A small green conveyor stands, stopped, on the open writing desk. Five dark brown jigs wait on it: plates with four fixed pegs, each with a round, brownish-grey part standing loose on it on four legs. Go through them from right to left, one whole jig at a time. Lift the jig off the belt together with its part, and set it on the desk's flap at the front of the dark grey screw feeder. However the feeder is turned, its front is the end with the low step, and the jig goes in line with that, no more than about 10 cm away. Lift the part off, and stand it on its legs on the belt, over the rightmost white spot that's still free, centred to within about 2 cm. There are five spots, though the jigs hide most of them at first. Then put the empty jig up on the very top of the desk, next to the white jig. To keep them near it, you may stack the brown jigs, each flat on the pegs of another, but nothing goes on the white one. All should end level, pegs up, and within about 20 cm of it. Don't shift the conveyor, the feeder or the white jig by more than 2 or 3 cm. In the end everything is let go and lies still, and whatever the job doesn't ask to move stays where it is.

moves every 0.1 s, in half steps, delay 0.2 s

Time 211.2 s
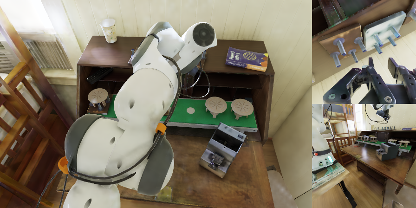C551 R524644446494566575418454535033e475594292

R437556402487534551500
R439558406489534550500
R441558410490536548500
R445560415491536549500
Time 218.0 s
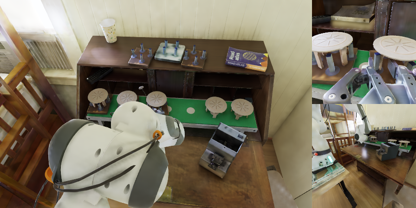C551 R481704409490522597599502510033e473589287

R495532529494498495500
R496532525494498495500
R495532519495500493500
R496532515495500493500
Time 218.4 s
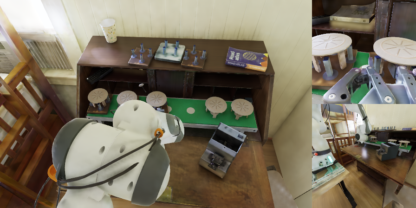C551 R481704412490522597599502510033e474590288

R497532510495500493500
R495530509494498495500
R497530508494498495500
R497528508494498495500
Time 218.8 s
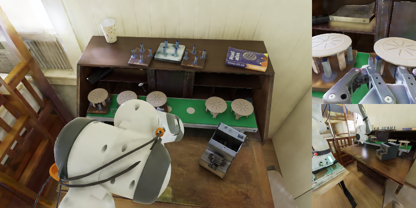C551 R481704413490522597600502510033e475591289

R497524508495498496500
R498518506
R502512504
R504506501
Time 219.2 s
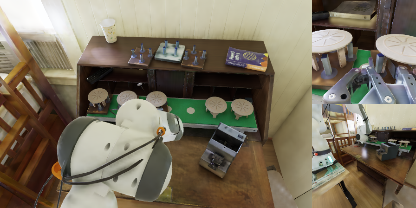C551 R480707414490524597599501510033e475592290

R504500498
R502496497
R500496497
R497494498
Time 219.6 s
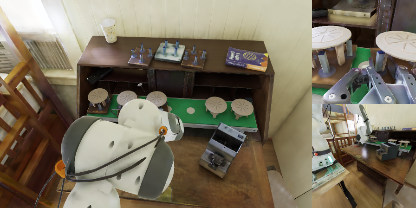C551 R481708415490525596599500510033e476593291

R497494498
R498494499
R500494497
R500494497
R500496497
R500494497500496500494
R500494497500490500494
R500496497500484500491
